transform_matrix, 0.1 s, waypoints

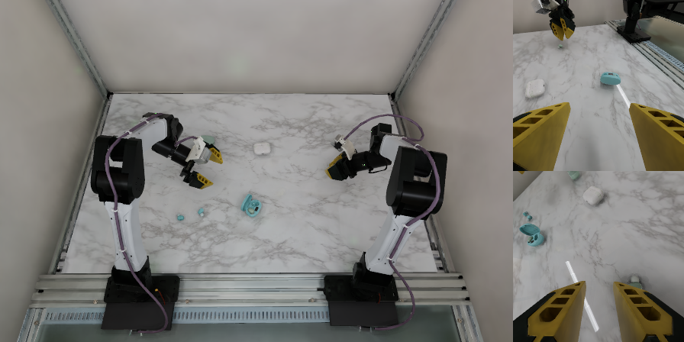R 370 -256 53, 18 70 -69, 79 -52 -32, 38. L 322 113 109, -28 -85 -44, -95 31 0, 76. Camera -164 1 956, 50 -1 -86, -1 -100 1
right matrix: 0.587 0.788 0.183 0.370 0.485 -0.524 0.700 -0.256 0.648 -0.322 -0.690 0.053; gripper: 0.038
left matrix: -0.136 -0.950 -0.283 0.322 -0.419 0.314 -0.852 0.113 0.898 0.002 -0.440 0.109; gripper: 0.076

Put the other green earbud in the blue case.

right matrix: 0.315 0.935 0.165 0.385 0.547 -0.321 0.773 -0.289 0.776 -0.154 -0.612 0.043
left matrix: -0.136 -0.949 -0.286 0.322 -0.418 0.316 -0.851 0.113 0.898 0.004 -0.440 0.110; gripper: 0.078
